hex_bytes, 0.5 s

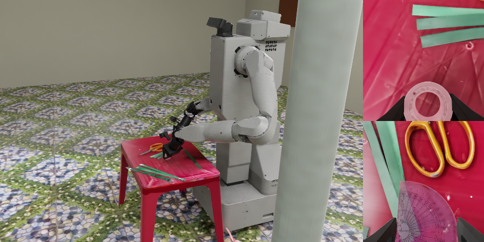R -33 817 1936, -52 79 -34, -48 6 88, 57. L -80 827 1695, -40 82 41, 70 -1 71, 40. Camera 870, 0 34 94, 100 0 0

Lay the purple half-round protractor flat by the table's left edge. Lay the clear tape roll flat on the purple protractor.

8A94958A69277DB68A69F7E66247D259280BB789CC
